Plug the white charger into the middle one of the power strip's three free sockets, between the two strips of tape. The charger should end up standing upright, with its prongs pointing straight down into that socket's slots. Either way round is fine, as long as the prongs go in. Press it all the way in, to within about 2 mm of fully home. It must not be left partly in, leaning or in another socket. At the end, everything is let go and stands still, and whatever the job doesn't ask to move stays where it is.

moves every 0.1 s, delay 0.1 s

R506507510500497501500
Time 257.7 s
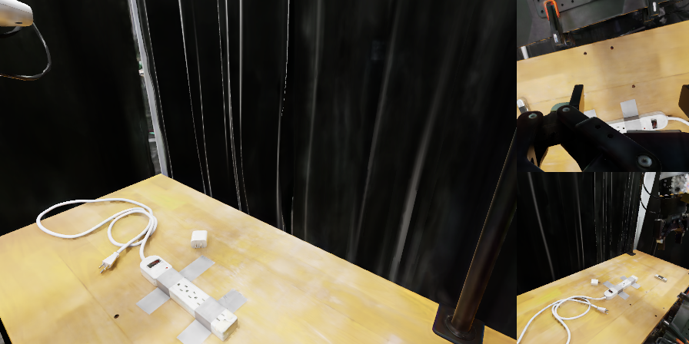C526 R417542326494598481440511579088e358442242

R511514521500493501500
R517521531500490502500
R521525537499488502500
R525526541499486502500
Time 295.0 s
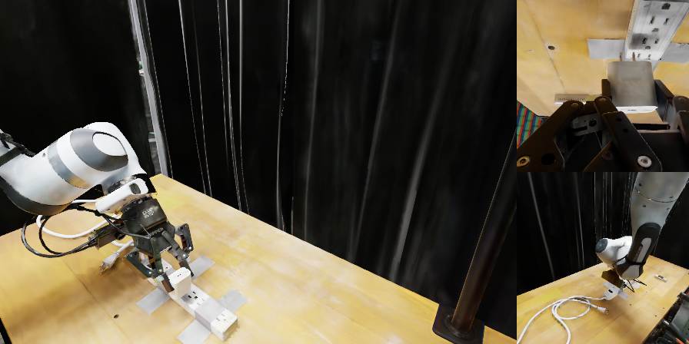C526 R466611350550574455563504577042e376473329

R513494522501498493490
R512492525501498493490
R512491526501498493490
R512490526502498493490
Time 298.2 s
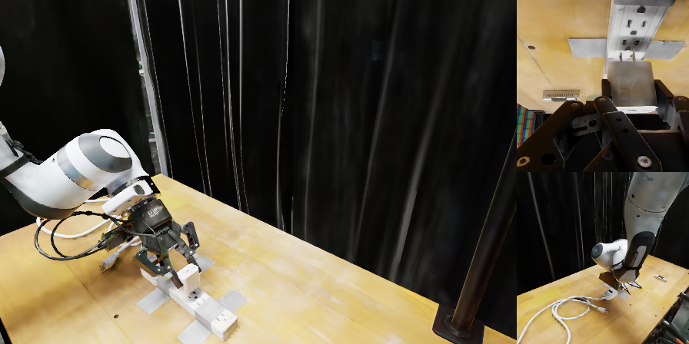C526 R469613355556569455562501578042e374479333

R501504502
R501501502
hold
hold
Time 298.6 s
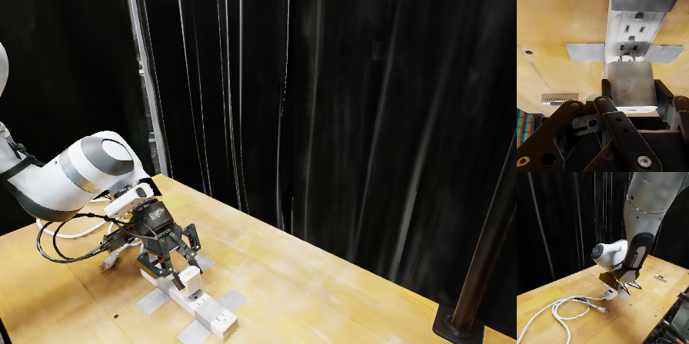C526 R470614355556570455562500578042e375479333

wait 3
R499501500
R500502500
R500503500
R501503500
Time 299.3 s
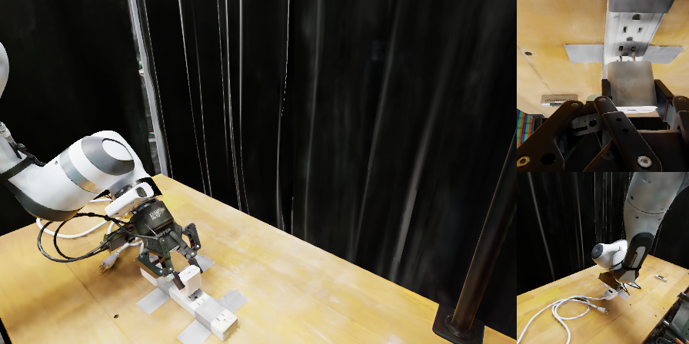C526 R470614355556570456562500578042e375479333

R501504500
R501504501
R501505501
R501505501
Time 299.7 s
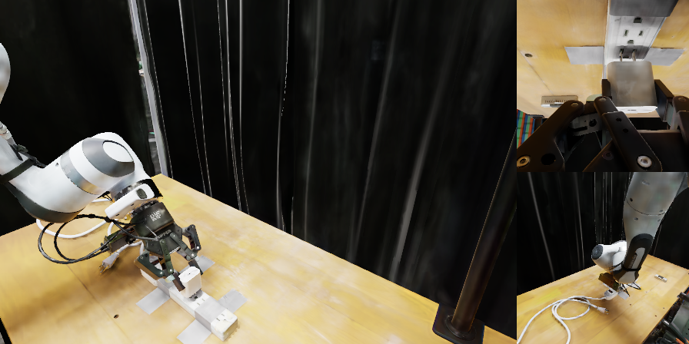C526 R470615355556570455562500578042e375480333

R501504501
R500503500
hold
hold
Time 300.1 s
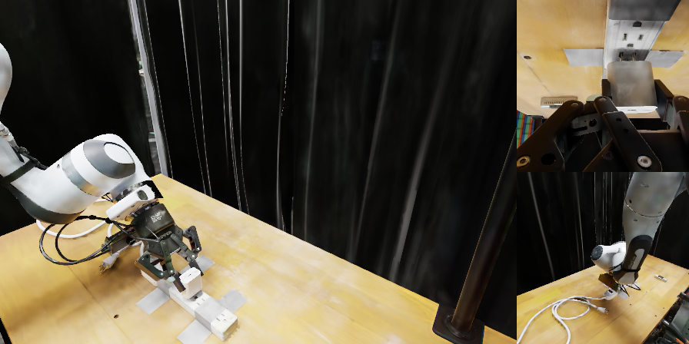C526 R470616355556570455563500578042e375481334

hold
R499507500
R499511500501501501490
R499513500
R498515500
R498518500501500502490
R498519500
R497520500
R497520500
R497521500
R497522500502500502490
R497523500
R497524500
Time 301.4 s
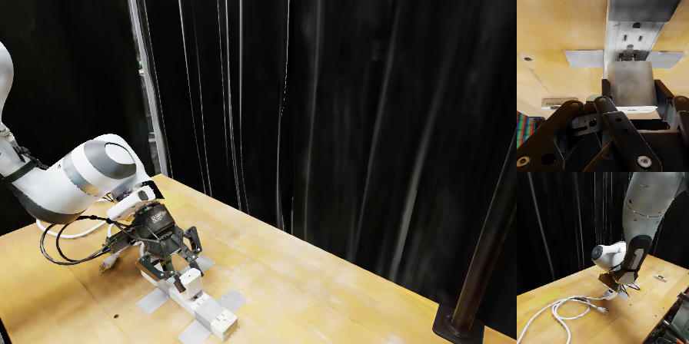C526 R470616355555570455563500578042e376481334

R496524500
R496521500
R496520499
R497518499
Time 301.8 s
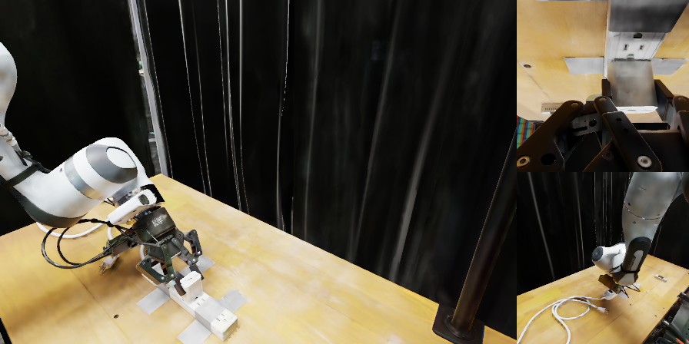C526 R470618355555571456563500578042e376482335

R497517499
R497516499
R497516499
R497516499
R497516499
R497516500
R497516500
R497516499
R497516500
R497516500
R497516500
R497516500
R498507499500500501490
R500499499500501500490
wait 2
R499498499500500500540
R499497499500500500540
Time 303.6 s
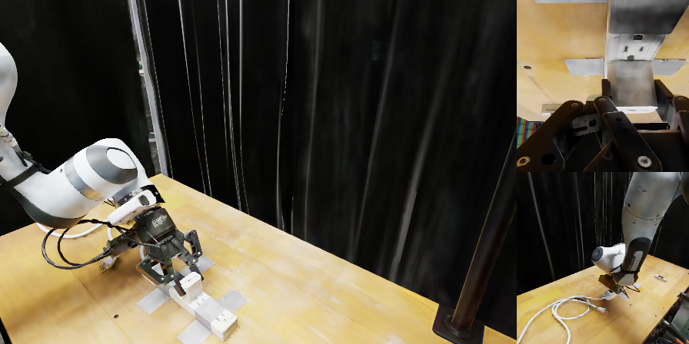C526 R470619355555571455563500577042e376482335

R499497499500500500540
R499496499500500500539
R499495499500500500530
R499495499500500500521
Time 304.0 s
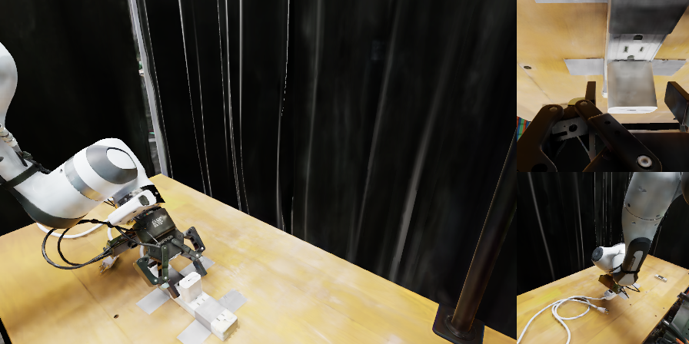C526 R470619355555571455563500577072e376482335

R498487500500500500512
R496479501
R494464503
R492449503
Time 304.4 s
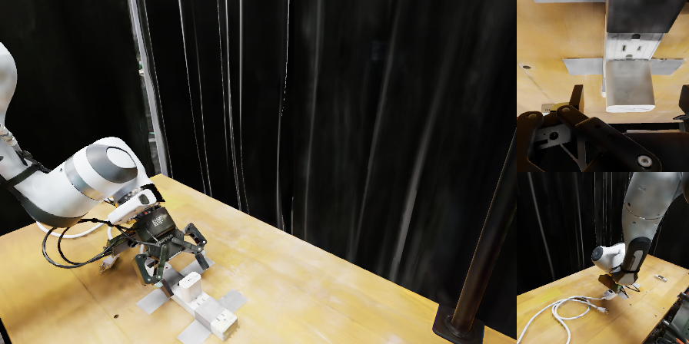C526 R470617356555571456563499577088e376480333

R490439501
R488434498
R488450493497499502500
R490467489497499502500
